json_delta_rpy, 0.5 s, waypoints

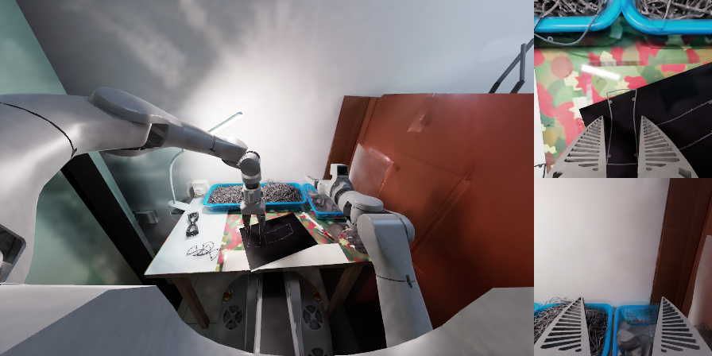R 379 -221 227, 97 1 -23, 1 -100 0, 119. L 250 84 24, 1 0 -100, 3 -100 0, 58. Base. Camera -234 25 573, 87 0 -50, 0 -100 0

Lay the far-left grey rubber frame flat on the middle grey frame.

{"right": {"position": {"x": 0.2, "y": -0.2, "z": 0.2}}, "left": {"position": {"x": -2.1, "y": -1.9, "z": -5.0}, "rotation": {"roll": -0.1, "pitch": 0.2, "yaw": 0.1}}, "base": {"forward": -0.3, "left": 0.1, "turn_left": 0.0}}
